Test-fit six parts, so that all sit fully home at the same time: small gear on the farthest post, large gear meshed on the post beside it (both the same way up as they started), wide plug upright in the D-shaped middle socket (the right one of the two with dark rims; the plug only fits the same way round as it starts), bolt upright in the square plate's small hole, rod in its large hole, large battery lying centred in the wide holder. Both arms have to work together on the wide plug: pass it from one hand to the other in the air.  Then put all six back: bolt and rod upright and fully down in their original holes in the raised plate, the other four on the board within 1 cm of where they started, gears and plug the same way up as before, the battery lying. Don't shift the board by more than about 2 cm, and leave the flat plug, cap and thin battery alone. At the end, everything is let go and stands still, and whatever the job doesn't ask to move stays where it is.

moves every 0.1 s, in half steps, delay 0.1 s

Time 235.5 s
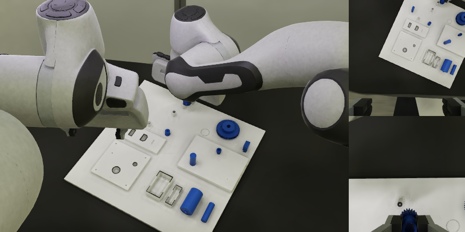C553 R510727436500600499586499450014e573626348 L464668366502600499600498491078e454580252

R488520523
R490518521
R492516519
R492516519
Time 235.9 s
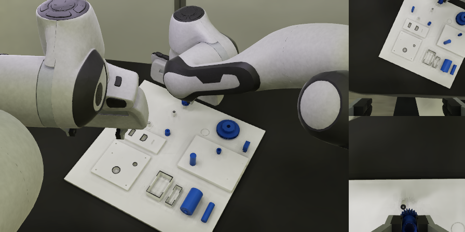C553 R510728437500600499586499450014e572628349 L464668366502600499600498491078e454580252

R494512517
R496508515
R497502510
R501498506
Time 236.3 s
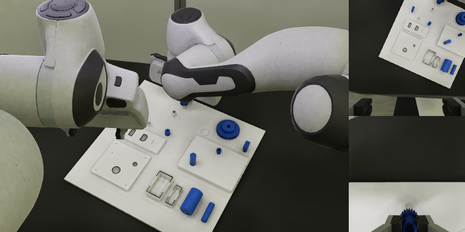C553 R509731439500600499587499451014e570630349 L464668366502600499600498491078e454580252

R500496502
R502496500
R502498498
R502498496
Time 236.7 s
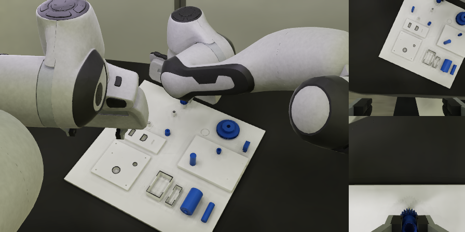C553 R509730440500600499587500450014e570631349 L464668366502600499600498491078e454580252

R502498496
R502498496
R502498496
R502498496
R502498496
R502498496
R502500496
R502504496
R502504496
R502504498
R502504500
hold
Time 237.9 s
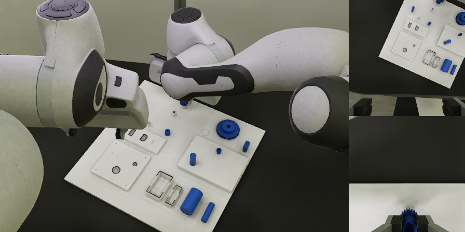C553 R509731439500600499587499451014e570631349 L464668366502600499600498491078e454580252

R502504502
R502504502
R502504502
R500504502
R500504502
R498504502
R498504502
R498504502
R498504502
R498506502
R498506502
R498506502
R498508502
R498510502
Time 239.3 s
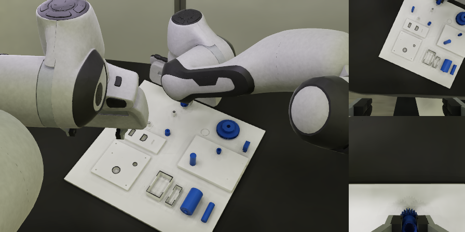C553 R509732439500600499587499451014e570632350 L464668366502600499600498491078e454580252

R498512502
R500514502
R500512502
R500508502
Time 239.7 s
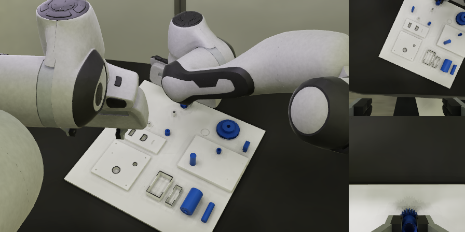C553 R509734439499600499587500450014e570632350 L464668366502600499600498491078e454580252

R498504502
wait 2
R498506502
R498510502
R500514502
